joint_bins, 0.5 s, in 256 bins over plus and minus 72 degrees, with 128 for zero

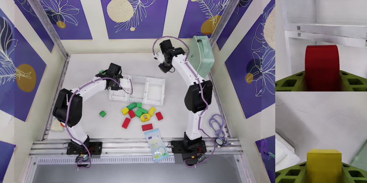R joints 18 114 109 -61 12 -28, 467 -201 173, 44 -8 -90, 60 -72 36, 30. L joints -27 101 71 -27 1 72, 396 99 99, 47 -25 -85, -86 8 -50, 31. Camera -164 -11 946, 50 0 -86, -1 -100 -1

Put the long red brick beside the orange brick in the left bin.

146 119 99 143 130 103 49 128 128 128 128 128 128 50
